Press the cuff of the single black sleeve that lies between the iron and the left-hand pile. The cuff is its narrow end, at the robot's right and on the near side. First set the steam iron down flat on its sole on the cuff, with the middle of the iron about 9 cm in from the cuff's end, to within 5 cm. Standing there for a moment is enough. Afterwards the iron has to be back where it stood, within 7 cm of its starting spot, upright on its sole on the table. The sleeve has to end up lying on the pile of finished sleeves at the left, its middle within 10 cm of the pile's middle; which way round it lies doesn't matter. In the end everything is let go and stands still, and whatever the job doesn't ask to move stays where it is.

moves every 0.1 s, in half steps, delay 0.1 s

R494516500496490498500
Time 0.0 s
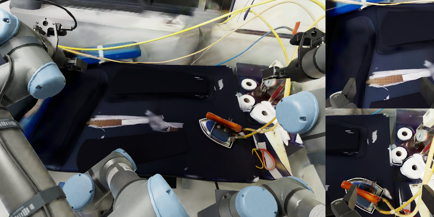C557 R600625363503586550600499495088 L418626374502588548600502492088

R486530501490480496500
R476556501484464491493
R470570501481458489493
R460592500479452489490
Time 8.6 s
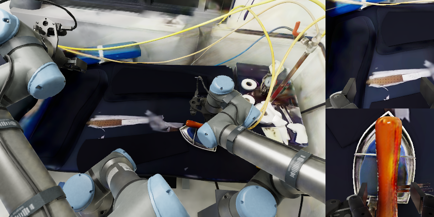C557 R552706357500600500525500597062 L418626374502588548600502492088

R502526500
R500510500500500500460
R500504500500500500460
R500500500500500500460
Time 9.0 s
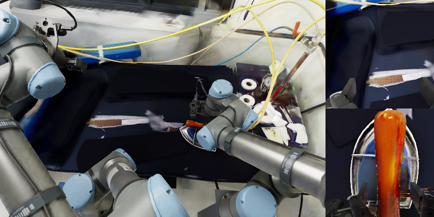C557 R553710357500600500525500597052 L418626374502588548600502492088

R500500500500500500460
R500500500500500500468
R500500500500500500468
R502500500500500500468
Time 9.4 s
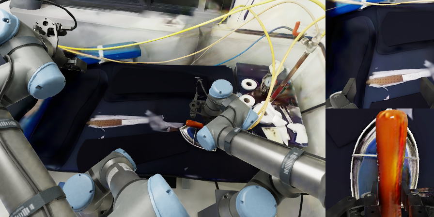C557 R552710357500600500525500597033 L418626374502588548600502492088

hold
R500488500
R500474500500498500490
R488450497500492500490
R474436499502486500490
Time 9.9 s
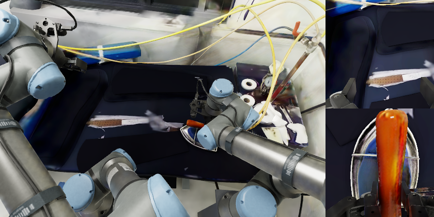C557 R553707356501600499524501597033 L418626374502588548600502492088

R436446491502478500490
R409466484502476502490
R375484476500474502490
R365492473500474502490
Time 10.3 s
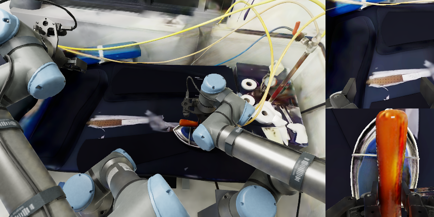C557 R541700354501600500511500599033 L418626374502588548600502492088

R369496474500474500490
R383498476500474502490
R407504481500474500490
R421512486500474502490
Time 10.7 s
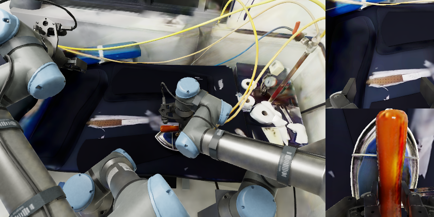C557 R519700349501600499495501600033 L418626374502588548600502492088

R450518492502478500490
R468522496502482502490
R488514499502490502490
R494506500
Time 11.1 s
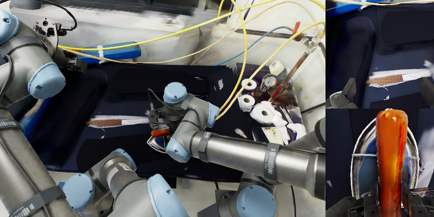C557 R511703347501600500482500598033 L418626374502588548600502492088

R496496500
R496496500
R496496500
hold
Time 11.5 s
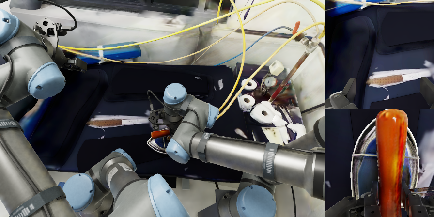C557 R511704347500600500481500598033 L418626374502588548600502492088

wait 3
R498508502
R498516502
R500524502
R504526500
R504522500
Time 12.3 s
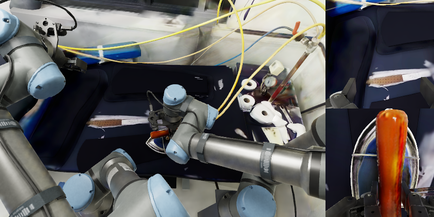C557 R510706347500600500481499598033 L418626374502588548600502492088

R502518498
R502512498
R502512498
R504508500498500498515
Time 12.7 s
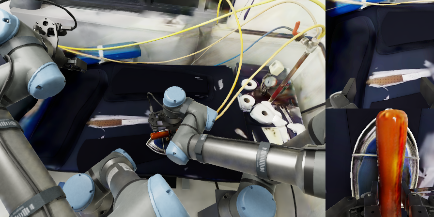C557 R510708347500600500481499598033 L418626374502588548600502492088

R504506500498500498515
R502502498498500498515
R504504498500500498509
R504504498
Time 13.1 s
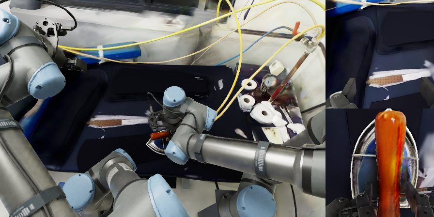C557 R510708347500600500481500598048 L418626374502588548600502492088

R504504500
hold
hold
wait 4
R500500500500500500460
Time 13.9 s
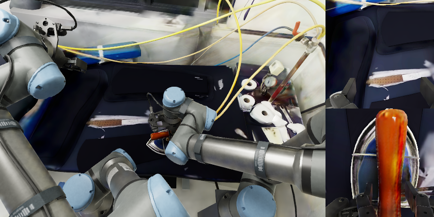C557 R510709347501600500481500598048 L418626374502588548600502492088

R500500500500500500460
R500500500500500500460
R500500500500500500468
R500500500500500500467
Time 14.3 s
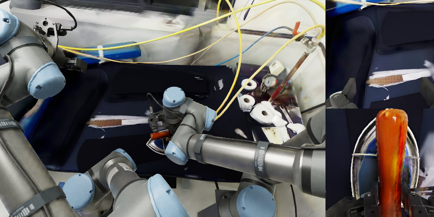C557 R510709347501600500481500598033 L418626374502588548600502492088

R500500500500500500467
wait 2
R502488500
R502474500
R514454503500506500490
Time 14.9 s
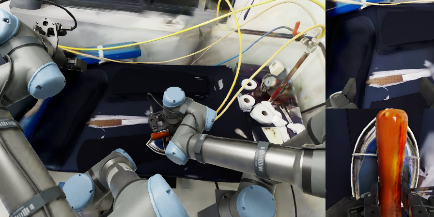C557 R511708347501600500481501598033 L418626374502588548600502492088

R522440509502512502490
R559452519502522502490
R585470526502526504490
R617488532500530502490
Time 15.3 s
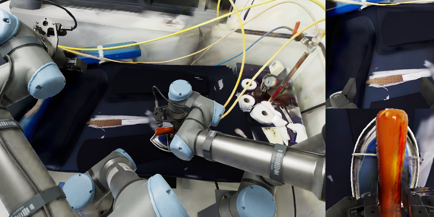C557 R518701349501600500490500599033 L418626374502588548600502492088

R625492532500530502490
R633496533500532502490
R632496535502532502490
R632496535502530502490
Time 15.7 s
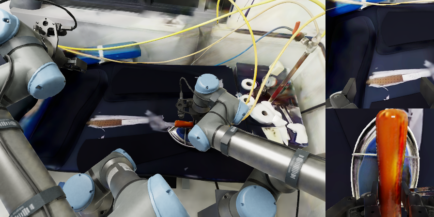C557 R541700355501600499510501600033 L418626374502588548600502492088

R632496535502530500490
R623496532500530500490
R609496529500530500490
R585502524502530502490
